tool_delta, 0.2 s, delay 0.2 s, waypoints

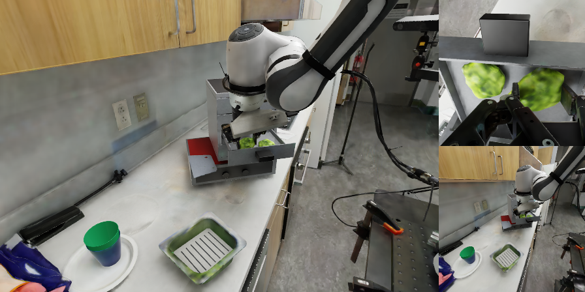R 76 329 636, 8 92 38, -97 15 -17, 51. Camera 545, -1 47 88, 100 3 0

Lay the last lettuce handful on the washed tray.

R495504508499497501499
